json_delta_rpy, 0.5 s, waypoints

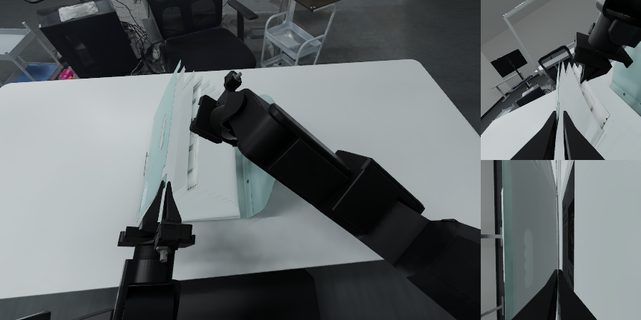R 516 117 174, 36 65 -67, 4 -73 -69, 1. L 358 153 212, 100 2 5, 4 -88 -47, 7. Base. Camera 217 26 547, 50 0 -86, 0 -100 0

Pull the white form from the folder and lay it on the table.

{"right": {"position": {"x": 5.0, "y": -76.0, "z": 70.5}, "rotation": {"roll": -0.5, "pitch": 1.6, "yaw": -0.3}, "grip": 0.00}, "left": {"position": {"x": -0.1, "y": -0.1, "z": 0.0}, "rotation": {"roll": 0.0, "pitch": -0.1, "yaw": 0.0}, "grip": 0.03}}
